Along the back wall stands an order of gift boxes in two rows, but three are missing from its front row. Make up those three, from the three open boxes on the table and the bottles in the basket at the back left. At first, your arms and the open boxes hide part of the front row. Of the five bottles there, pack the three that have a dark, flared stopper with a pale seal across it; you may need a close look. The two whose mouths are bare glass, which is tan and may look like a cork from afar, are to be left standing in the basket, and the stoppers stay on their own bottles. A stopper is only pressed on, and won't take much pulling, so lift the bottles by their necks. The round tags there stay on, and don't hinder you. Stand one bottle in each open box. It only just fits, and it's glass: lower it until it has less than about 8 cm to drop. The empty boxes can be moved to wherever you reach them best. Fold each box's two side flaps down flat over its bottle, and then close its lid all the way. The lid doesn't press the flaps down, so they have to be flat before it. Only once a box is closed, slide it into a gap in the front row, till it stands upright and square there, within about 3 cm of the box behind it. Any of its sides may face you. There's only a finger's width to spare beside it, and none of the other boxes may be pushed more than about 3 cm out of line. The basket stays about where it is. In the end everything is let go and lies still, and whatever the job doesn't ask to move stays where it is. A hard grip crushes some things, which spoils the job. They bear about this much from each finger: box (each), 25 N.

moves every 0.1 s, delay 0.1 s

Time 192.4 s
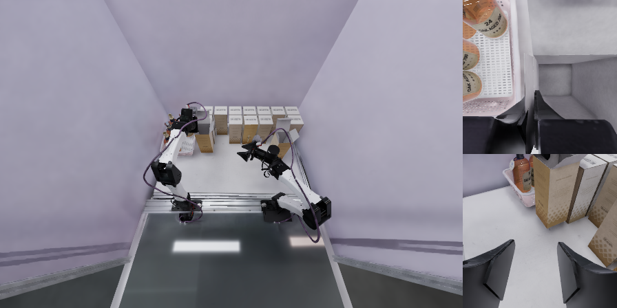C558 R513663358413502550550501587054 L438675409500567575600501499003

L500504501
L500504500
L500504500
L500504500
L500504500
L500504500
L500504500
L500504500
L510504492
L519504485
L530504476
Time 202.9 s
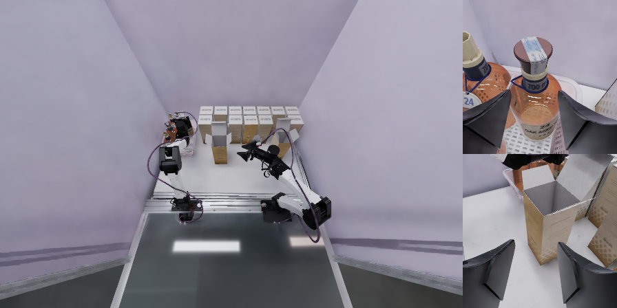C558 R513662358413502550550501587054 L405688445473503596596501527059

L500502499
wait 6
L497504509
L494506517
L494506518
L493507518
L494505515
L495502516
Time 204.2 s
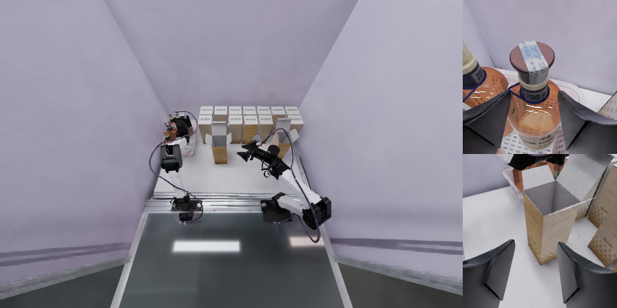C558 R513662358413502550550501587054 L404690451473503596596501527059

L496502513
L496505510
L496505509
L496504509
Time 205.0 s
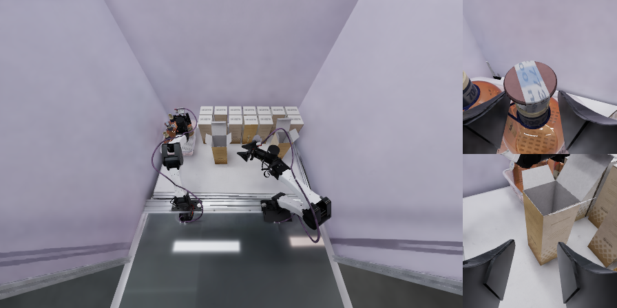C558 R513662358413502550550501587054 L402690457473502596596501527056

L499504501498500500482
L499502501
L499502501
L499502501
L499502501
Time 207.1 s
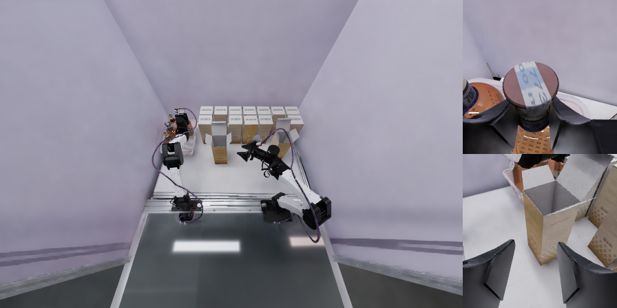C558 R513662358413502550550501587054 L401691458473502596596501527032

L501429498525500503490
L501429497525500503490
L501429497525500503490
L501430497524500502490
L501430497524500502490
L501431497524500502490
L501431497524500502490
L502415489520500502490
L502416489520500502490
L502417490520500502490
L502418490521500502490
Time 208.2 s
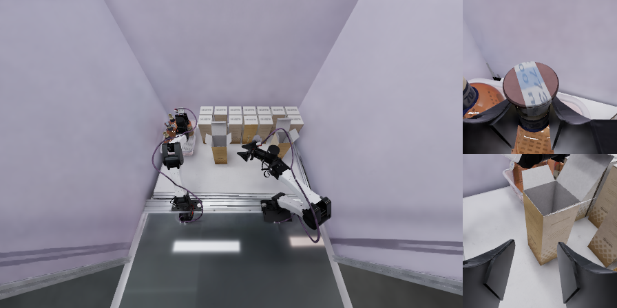C558 R513662358413502550550501587054 L401691458473502596596501527032

L502418491521500502490
L502418491521500502490
L502418491521500502490
L502418491521500502490
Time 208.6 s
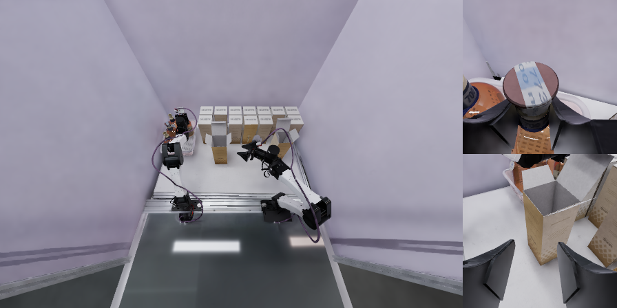C558 R513662358413502550550501587054 L401690458473503596596501527032

L502420492522500502490
L502426493521500502490
L503421487516500502490
L505416480513500501490
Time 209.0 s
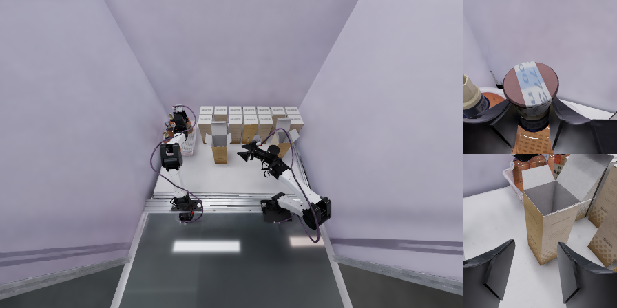C558 R513662358413502550550501587054 L402679456473498596596500527032

L506412474510500501490
L504429481510500501490
L505429480510500501490
L506433480509500501490
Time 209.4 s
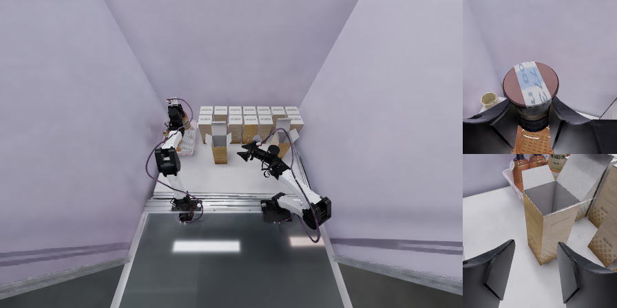C558 R513662358413502550550501587054 L402658448473494596596499527032

L512442475506501500490
L518445471504502500490
L525449469505504500490
L530451470506505499490
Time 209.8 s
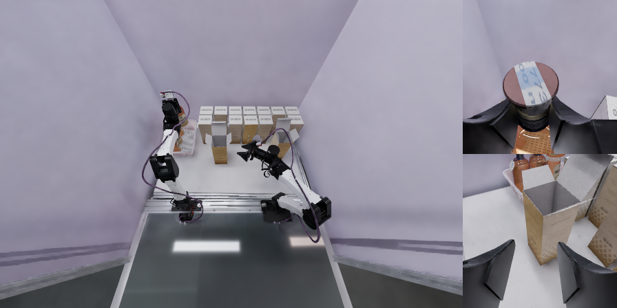C558 R513662358413502550550501587054 L404640438473492596596499527032

L532455473506506499490
L532460476506506499490
L531467480505505498490
L530472482504505498490
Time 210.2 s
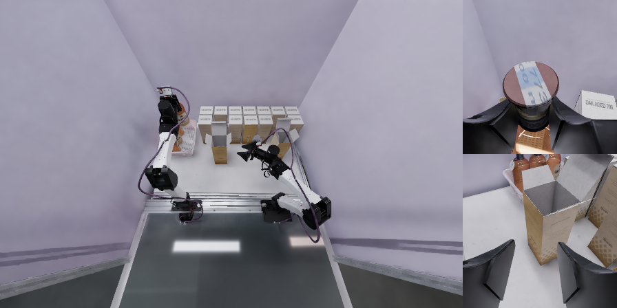C558 R513662358413502550550501587054 L414624423479490597598499521032

L529478486503505498490
L529482489503504497490
L521489499503503497490
L521491501502502497490
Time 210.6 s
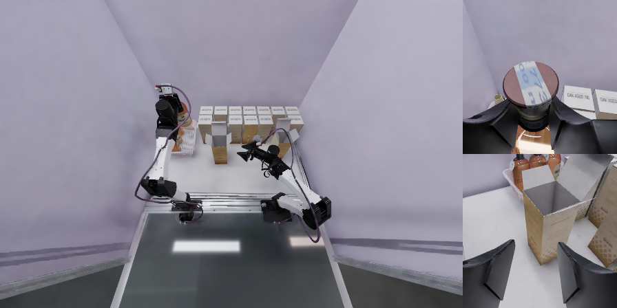C558 R513662358413502550550501587054 L423614411485489598599498515032

L523491502502503497490
L519496508502502497490
L524495505502503497490
L528492503502504497490
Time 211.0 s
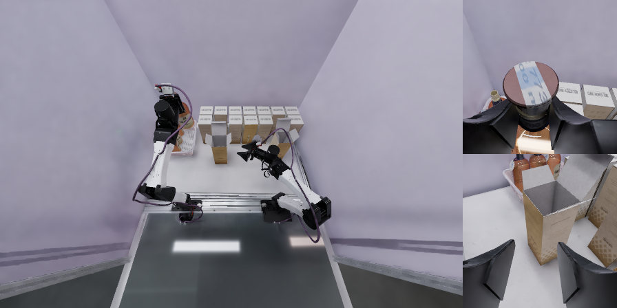C558 R513662358413502550550501587054 L429609403488489599599497512032

L523495509502502497490
L527495507502503497490
L529495506502503496490
L524501514501502497490
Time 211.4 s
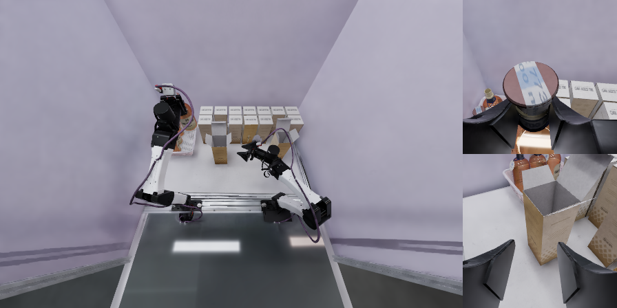C558 R513662358413502550550501587054 L435605395492489599600496507032

L528503512500503497490
L532504512500503496490
L539507509499504496490
L545508506498505496490
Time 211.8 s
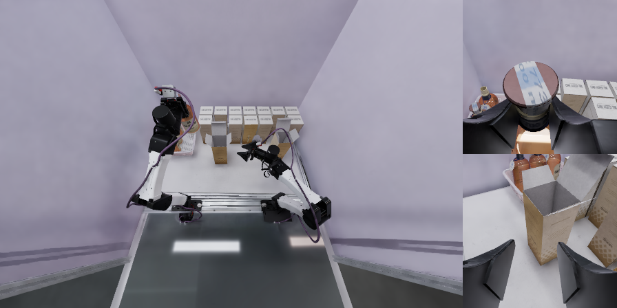C558 R513662358413502550550501587054 L441601386496488599600495504032

L547511505498505496490
L547514506497504496490
L547520508496503497490
L549526510494502498490
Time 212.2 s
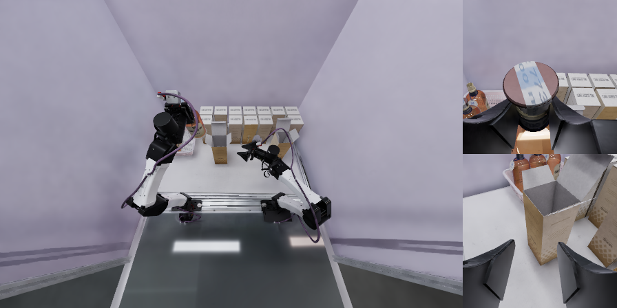C558 R513662358413502550550501587054 L450598375504487599600493495032

L543530522494501499490
L547538524492501501490
L554547524490501503490
L553548531490500504490
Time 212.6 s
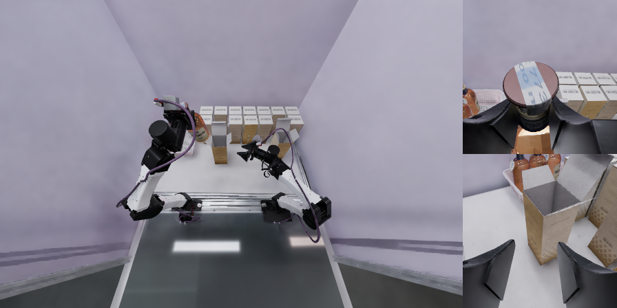C558 R513662358413502550550501587054 L454596365507485599599489491032

L552544536491501504490
L547539542492500505490
L542536544493499505490
L543536544493499505490
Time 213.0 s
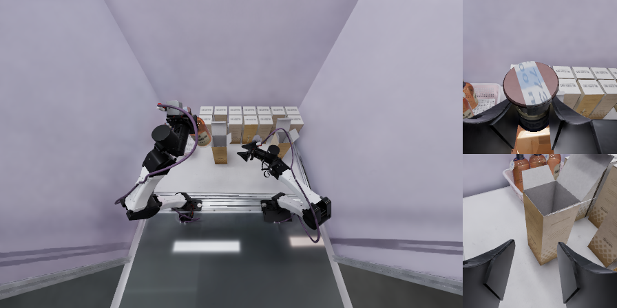C558 R513662358413502550550501587054 L456599362508488599599488491032

L545536544493501505490
L545534542494501504490
L552536529494503504490
L554533513495504502490
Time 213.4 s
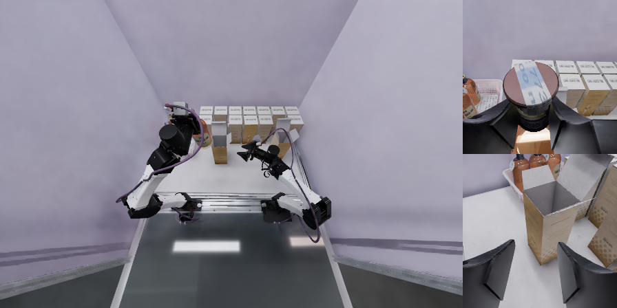C558 R513662358413502550550501587054 L460605365508493599599493492032

L543520504499503499490
L535509494502502496490
L523503494503499494490
L515502493503496494490
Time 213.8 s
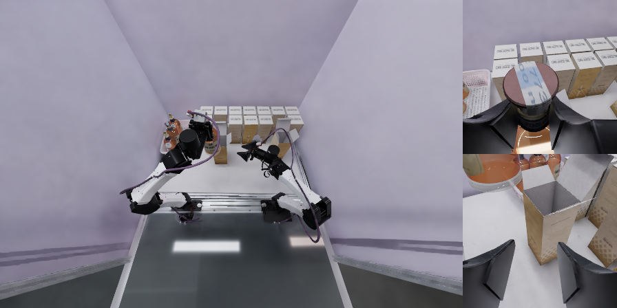C558 R513662358413502550550501587054 L473616364517500599599498483032

L508500494503495495490
L507499494503496495490
L507498496503496495490
L508499498503496496490
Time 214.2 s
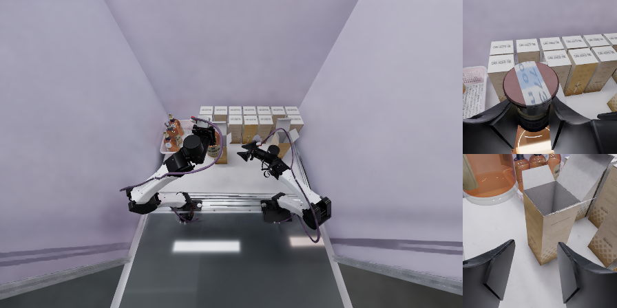C558 R513662358413502550550501587054 L476619360517500599599497483032

L510500499502497497490
L511502500502497498490
L511502500502497498490
L511503499502498499490
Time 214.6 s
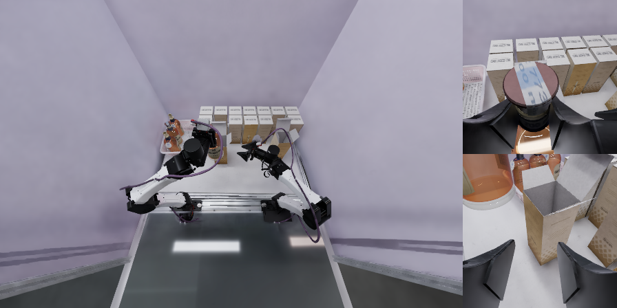C558 R513662358413502550550501587054 L476620358516499599599496484032

L510502500
L509499502
L507497504501497499490
L507497505501497499490
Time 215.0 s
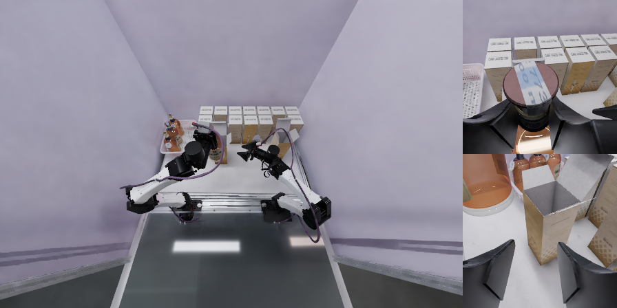C558 R513662358413502550550501587054 L477621356516499599599495484032

L508497505
L508497504
L509497504
L509497504
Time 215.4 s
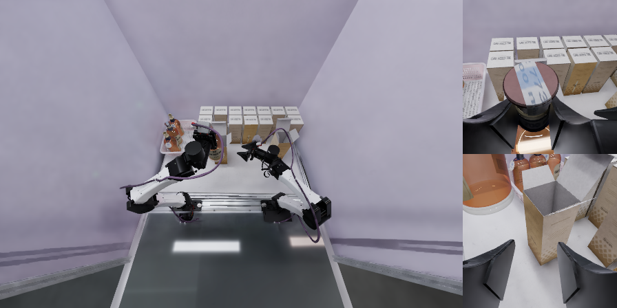C558 R513662358413502550550501587054 L476621357514499599599495486032

L509496504
L505493503502500498490
L501489500503501496490
L498486499503501495490
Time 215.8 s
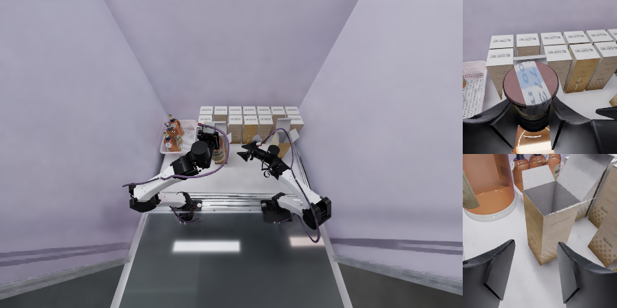C558 R513662358413502550550501587054 L479624358513501599599499487032

L497486498503501495490
L497487499503500495490
L497489499503500495490
L498492499502500496490
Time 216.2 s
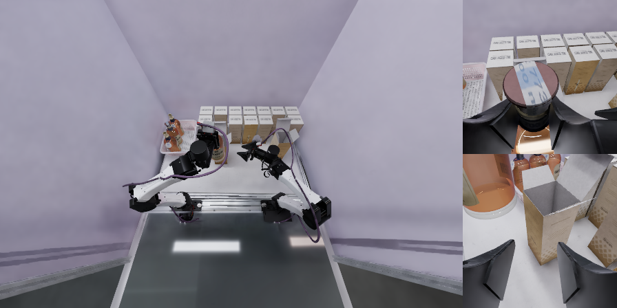C558 R513662358413502550550501587054 L479622358513500599599498487032

L498493499502500496490
L498493499502500496490
L499493499502500496490
L499493499502500496490
L499494500502500496490
L500495500502500496490
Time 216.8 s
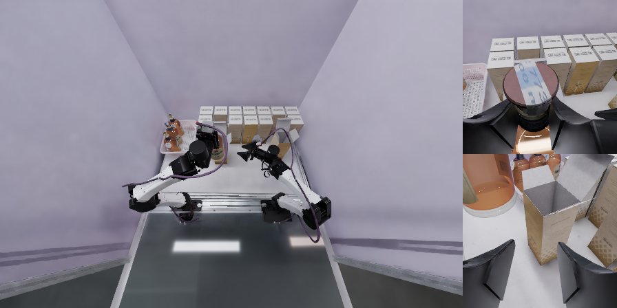C558 R513662358413502550550501587054 L478622358513499599599498487032

L501495501502500496490
L502496501501500497490
L503497501501500497490
L503498501
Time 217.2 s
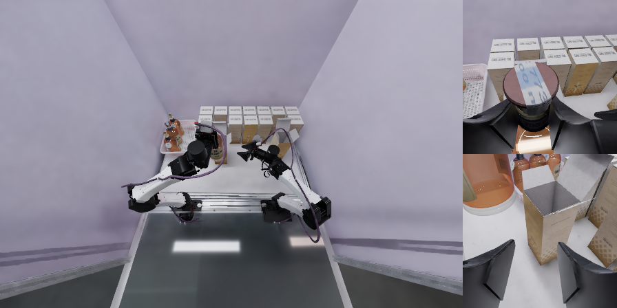C558 R513662358413502550550501587054 L478621357513499599599497487032

L503498501
L503498501
L503498501
L503498501
L503498501
L503498501
L503494512503499494490
L504491523506498491490
L503491535507496490490
L502494543507494490490
L504498544507495492490
L505500543507496492490
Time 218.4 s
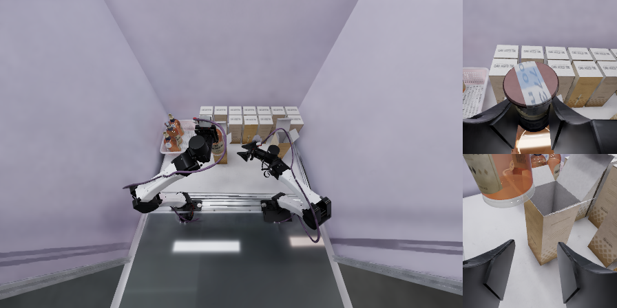C558 R513662358413502550550501587054 L476620366505495600599491494032

L505498541508497492490
L503494541509497491490
L502494538509497491490
L501495535509497491490
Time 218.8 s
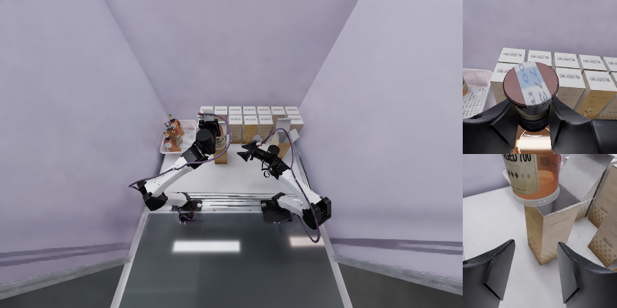C558 R513662358413502550550501587054 L476624379497493600600491502032

L501498523508499492490
L502501513507501493490
L500498503506503494490
L498494498506503494490
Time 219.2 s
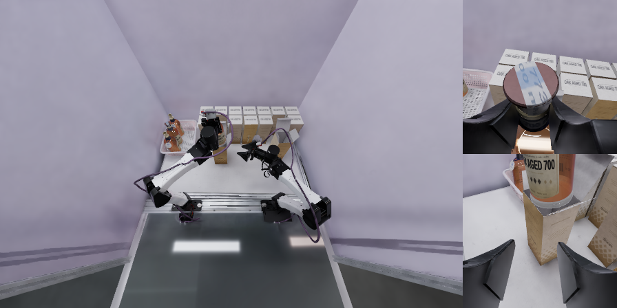C558 R513662358413502550550501587054 L476629386492493599599490507032

L495486495507503493490
L493480492508503491490
L491478491509503491490
L490478490510503490490
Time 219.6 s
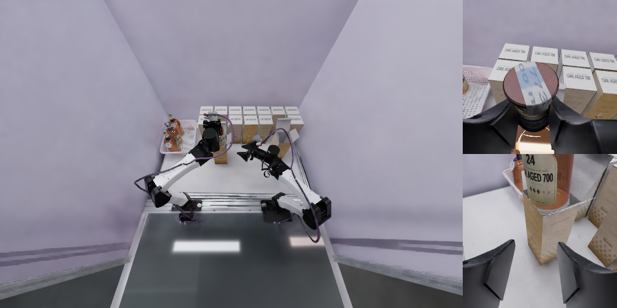C558 R513662358413502550550501587054 L477634386493495600600493507032

L491482491508503491490
L492486492507502493490
L497488497505502495490
L501491501503502496490
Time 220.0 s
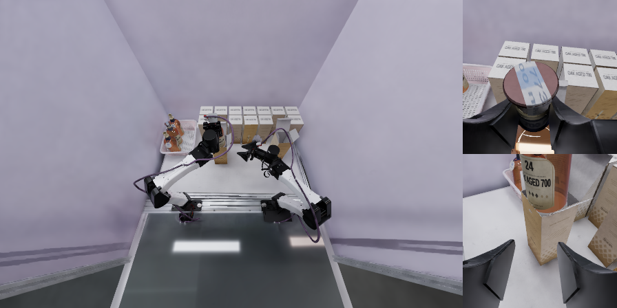C558 R513662358413502550550501587054 L476636386493496600600494506032

L504492504502502497490
L507495507501502499490
L509497509500502499490
L509496510500502499490
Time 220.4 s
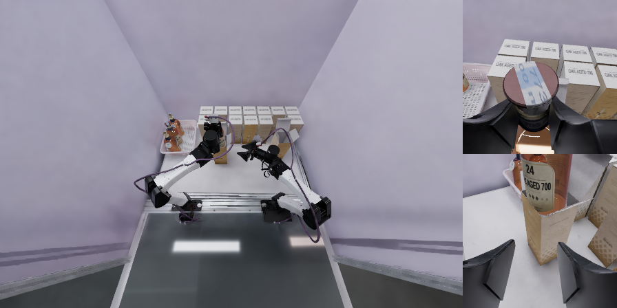C558 R513662358413502550550501587054 L477638387493497600600495507032

L507492508501502499490
L505485506502502497490
L503480505504501495490
L502478505504501495490
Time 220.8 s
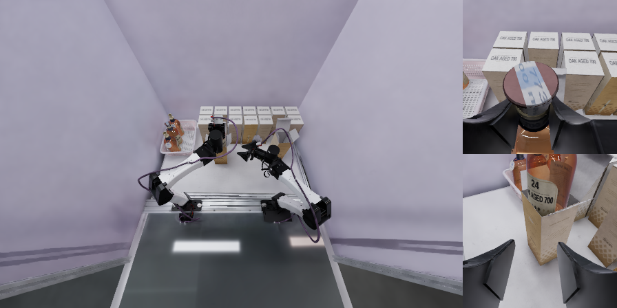C558 R513662358413502550550501587054 L480644389495502600600501505032

L502479505504501495490
L500480504504500495490
L499480503504500495490
L497479502504500494490
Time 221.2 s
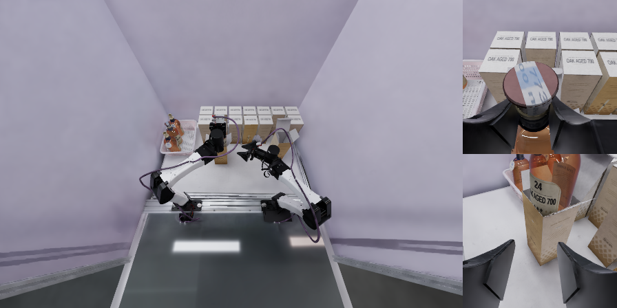C558 R513662358413502550550501587054 L482645390496502600600502504032

L497477501505500494490
L496477501505500494490
L496476501505500494490
L496477501505499494490
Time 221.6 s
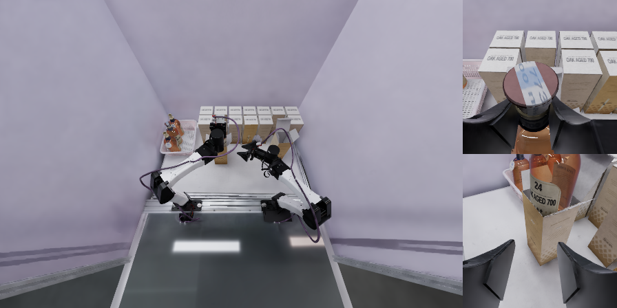C558 R513662358413502550550501587054 L482644390496502600600502504032

L496481501505499495490
L498489501503499496490
L499495500502500497490
L500497500
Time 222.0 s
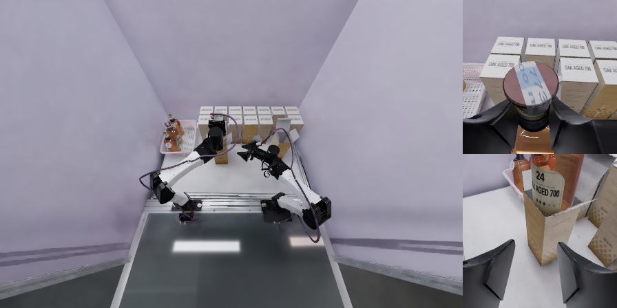C558 R513662358413502550550501587054 L481640391496500600600499504032

L500497500
L500497500
L500496500
L500496500
L500497500
L500497500
L500497500
L500497500
